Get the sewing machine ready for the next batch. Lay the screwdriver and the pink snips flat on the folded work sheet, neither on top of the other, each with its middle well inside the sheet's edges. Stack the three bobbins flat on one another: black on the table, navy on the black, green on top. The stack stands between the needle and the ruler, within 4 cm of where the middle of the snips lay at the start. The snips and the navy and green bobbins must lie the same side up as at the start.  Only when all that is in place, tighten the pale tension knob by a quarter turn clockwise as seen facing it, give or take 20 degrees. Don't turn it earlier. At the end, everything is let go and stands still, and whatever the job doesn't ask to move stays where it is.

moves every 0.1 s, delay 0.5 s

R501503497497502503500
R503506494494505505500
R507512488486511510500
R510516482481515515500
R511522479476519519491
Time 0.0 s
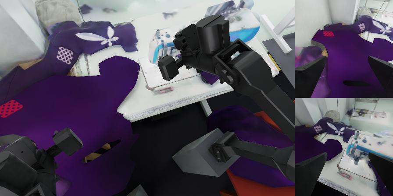C568 R519617338450560562579502562087 L429621268453563562580500560086

R511524478474521520491
R509527482473523520500
R507530487473525519500
R503533496473526518493
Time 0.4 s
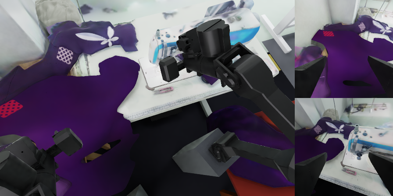C568 R522621334451564559585521548087 L429621268453563562580500561086

R501534501474527517495
R500535503474528517500
R499536503474529517500
R500537504473530516493
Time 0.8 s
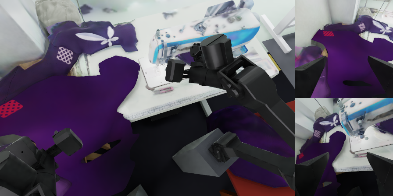C568 R525631326450571550584555506077 L429621268453563562580500561086

R500536505473530515494
R499536506474531514500
R498535507474532513500
R497535510475533513494
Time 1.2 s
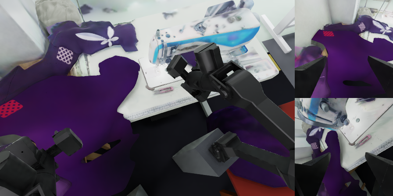C568 R525645327452576544561564454072 L429621268453563562580500561086

R496534512475533513494
R496531511476530511500
R496528510478528509500
R497519508485520506500
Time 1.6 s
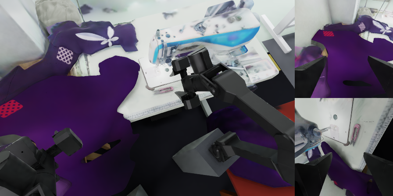C568 R525659330455582535519548414066 L429621268453563562580500561086

R498512506491513504500
R499505503496506502500
R499502501
hold
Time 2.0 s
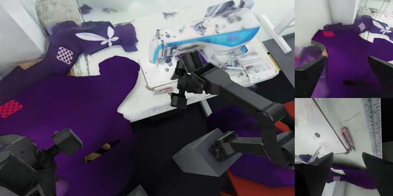C568 R524673334457586527474517405060 L429621268453563562580500561086

hold
hold
hold
hold
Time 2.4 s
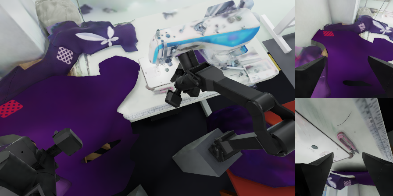C568 R524676336457586525462508408060 L429621268453563562580500561086

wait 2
R500503500500500499500
R498506500499499497500
R497511500498499494509
R496514501497500493509
R497515502498500494500
R497513501499500495500
R498510500
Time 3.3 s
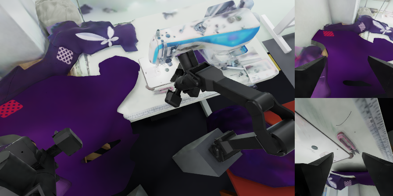C568 R523677336458587525462508408060 L429621268453563562580500561086

R499508501
R501506501
R500505499
R500502500499500500460
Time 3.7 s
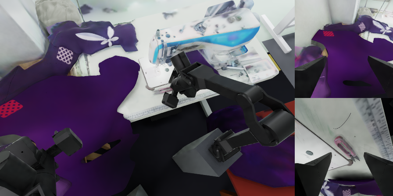C568 R522682336465591522464508407067 L429621268453563562580500561086

R500501500499500500460
R500499501500500501460
R500499500501500501482
R500501499500500500495
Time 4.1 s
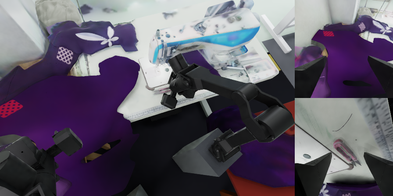C568 R522685336467592522464509407067 L429621268453563562580500561086

hold
hold
R500500500500500500506
hold
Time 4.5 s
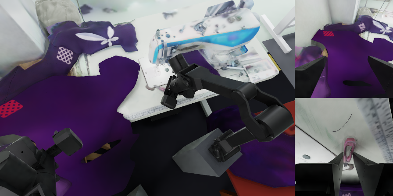C568 R522685336466591522463508407018 L429621268453563562580500561086

hold
hold
R500497500
R501495499
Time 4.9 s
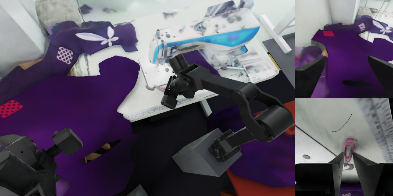C568 R522685336466591522463508407018 L429621268453563562580500561086

R511489496
R520485493501499499500
R537486489502500499500
R549488487502502499500
R559491494502506499500
R562493502502509499500
R565495509503511499500
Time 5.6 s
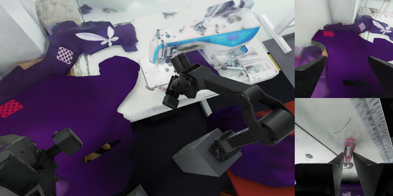C568 R525683335466592522463508407018 L429621268453563562580500561086

R565496511503512499500
R565496512504512499500
R565495513504511499500
R566496513504510498500
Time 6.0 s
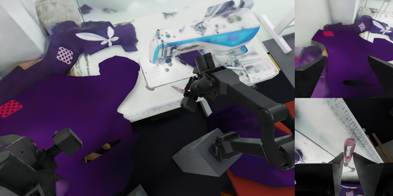C568 R548678332469591526457511410018 L429621268453563562580500561086

R566495514504508498500
R565495513503506498500
R564493513503505498500
R564491515501504498500
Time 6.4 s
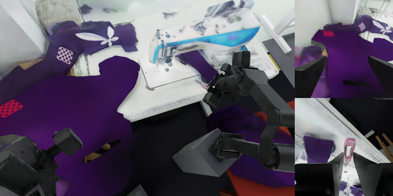C568 R575676337475590535443516419018 L429622268453564562580500561086

R563489516499504499500
R561487518497502500500
R560486518496501501500
R552495519496498502500
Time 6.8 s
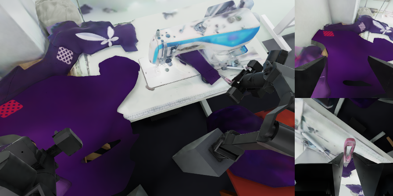C568 R598675341481589541436520426018 L429622268453564562580500561086

R543504519496496502500
R529517520496494502500
R520523519497493502500
R511521514498494501500
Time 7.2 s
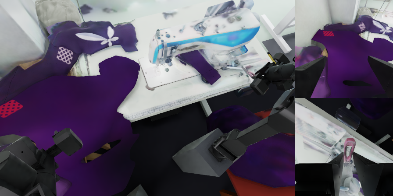C568 R626670349482591539433517428018 L429622268453564562580500561086

R507514510499496500500
R502505505
hold
hold
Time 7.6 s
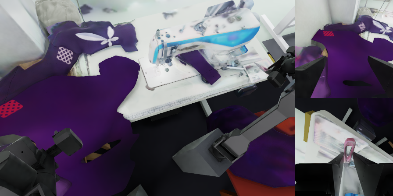C568 R639676357477592532438511423018 L429622268453564562580500561086

hold
hold
hold
hold
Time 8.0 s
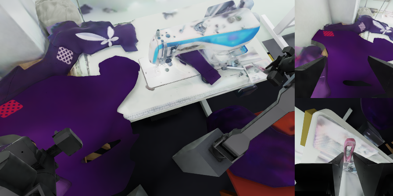C568 R641680359475592531440510420018 L429622268453564562580500561086

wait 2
R499501500
R498504500500500501500
R495508500499499501500
R493510500498500502500
R494511501
R496510501
R498507500
R498504500
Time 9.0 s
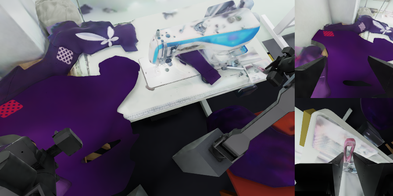C568 R640681359475592530441510420018 L429622268453564562580500561086

R499501500500500500517
R500502499500500500517
R500502499500500500507
hold
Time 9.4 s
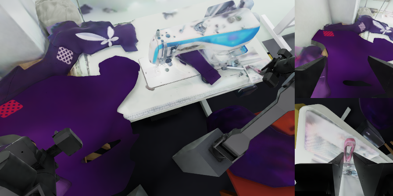C568 R638684359473592529441508420018 L429622268453564562580500561086

hold
hold
hold
hold
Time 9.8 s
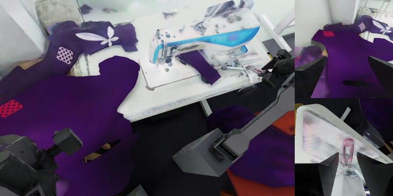C568 R638685359474592529441508420032 L429622268453563562580500561086

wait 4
R500497500
R500494500
R495489502499497500500
R490485503499494499500
R481486505497487497500
R474488506496483496500
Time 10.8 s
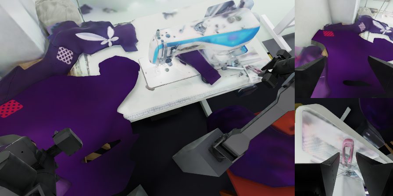C568 R638685359473592529441508420034 L429622268453564562580500561086

R471493509496479495488
R470498509495478495488
R473502508495479495500
R475504507496481496500
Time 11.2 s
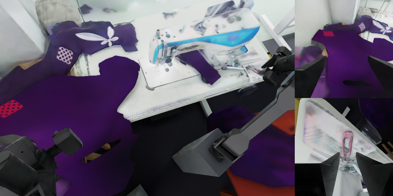C568 R634680360472593525448507415034 L429622268453563562580500561086

R483504505497487498500
R490502503498492499500
R496501501499496499500
hold
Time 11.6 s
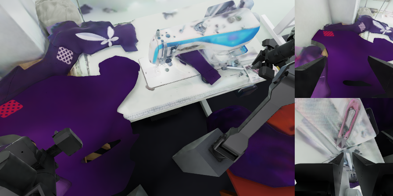C568 R623678363473595513473505404020 L429622268453563562580500561086

hold
hold
hold
R500503500
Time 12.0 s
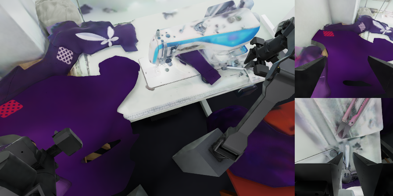C568 R617680365474596504489502401020 L429621268453563562580500561086

R500506501
R499510501
R498514501
R497514500
R497512500
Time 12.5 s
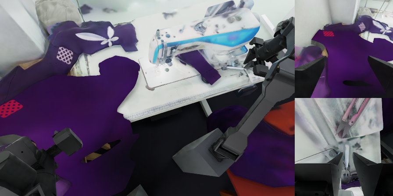C568 R617680365474597504490501401020 L429621268453563562580500561086

R498508500
R498505500
R499503500500500500488
R500501500500500500488
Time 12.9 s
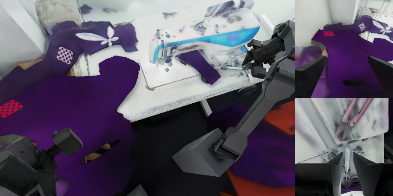C568 R616685365474597504490502401020 L429621268453563562580500561086

hold
hold
hold
hold
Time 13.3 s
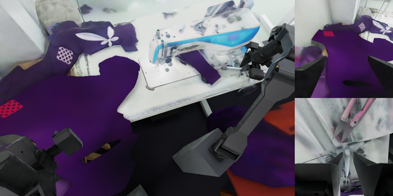C568 R616687365475597504490502401011 L429621268453563562580500561086

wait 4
R500498500
R501496500
R503492500
R505489499500501500500
R511487497500505500500
R517489495500509499500
R524491493499512499500
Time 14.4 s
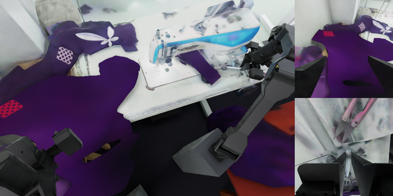C568 R616686365475597505490502401009 L429621268453563562580500561086

R529493492499515499500
R532496492500516499500
R532498492500516499500
R532499492499516499500
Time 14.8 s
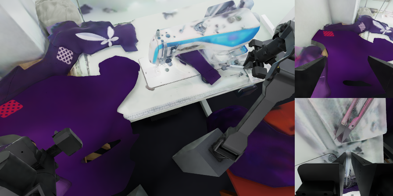C568 R620682364475597505484501401009 L429621268453563562580500561086

R532500492499515499500
R531501492500515499500
R532501492500515499500
R529503493499514499500
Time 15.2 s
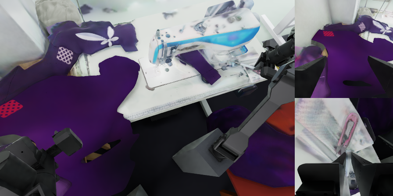C568 R632680361478597510464501407009 L429621268453563562580500561086

R526504493499513499500
R518507495500509499500
R512510497500506500500
R506510499
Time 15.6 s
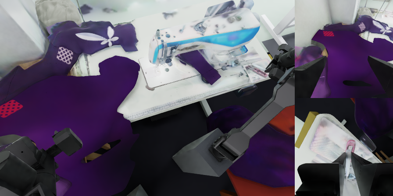C568 R643681358482597513447501415009 L429621268453563562580500561086

R502509499
R501505500
R499504500
R500501500500500500515
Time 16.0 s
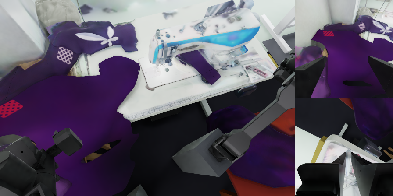C568 R653683356485598515434501425009 L429621268453563562580500561086

R500500499500500500515
R500500500500500500509
hold
hold
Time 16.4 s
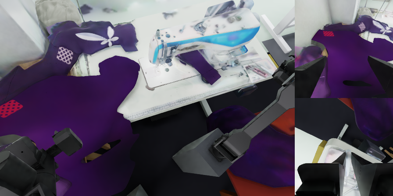C568 R654686356485598514433501425009 L429621268453563562580500561086

hold
hold
hold
hold
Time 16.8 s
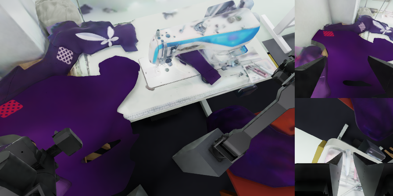C568 R654686356485598514433501425022 L429621268453563562580500561086

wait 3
R500497500
R500495499
R498489499502497499500
R495485499503494498500
R487485501506486495500
R479488501508479493500
R471491502511471490500
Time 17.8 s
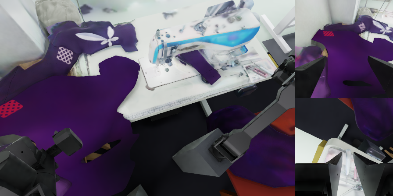C568 R653685356485598514433501425023 L429621268453563562580500561086

R467492502513466488500
R465494503513464486509
R465494503513465485509
R464495503513465485500
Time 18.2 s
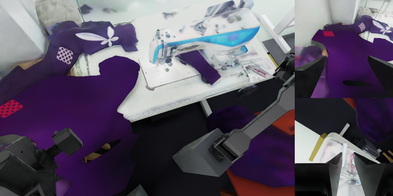C568 R649680356488597519448510415023 L429621268453563562580500561086

R465495504513464484500
R465497505513464483500
R465499506513464482500
R464501507513464481500
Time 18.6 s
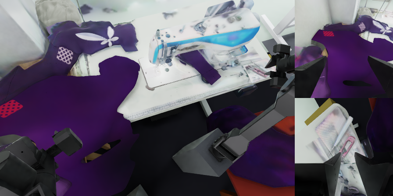C568 R634677356492594532496532405034 L429621268453563562580500561086

R463501507513464481500
R465501506513465480500
R465501507514465480500
R469502507514467479500
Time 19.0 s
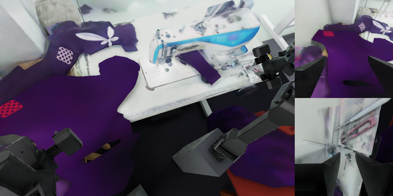C568 R620675357493589545549543424031 L429621268453563562580500561086

R471503507515468478500
R477504507514472479500
R482504507513475481500
R488503505509483486500
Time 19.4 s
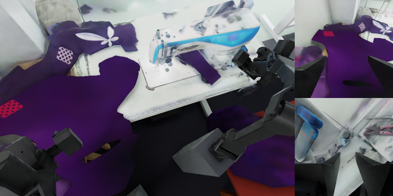C568 R607676359490582556585537461031 L429621268453563562580500561086

R492502503506489491500
R496501501503495496500
hold
hold
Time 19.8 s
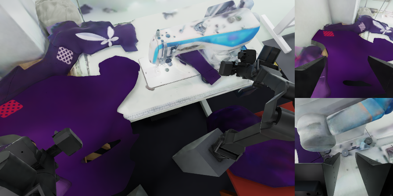C568 R596678362485573567599510511031 L429621268453563562580500561086

hold
hold
R501504501
R501506503499501500500
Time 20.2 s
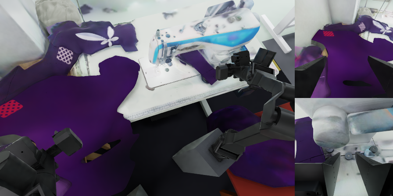C568 R595679363484570570598501521031 L429621268453563562580500561086

R501512504498502499500
R502516506498503499500
R502515506
R501513504
R500508503
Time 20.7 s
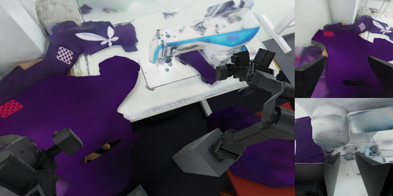C568 R595679363484570570598501521031 L429621268453563562580500561086

R500505502
R500502501500500499483
R500501500500500499483
R500501500500500500494
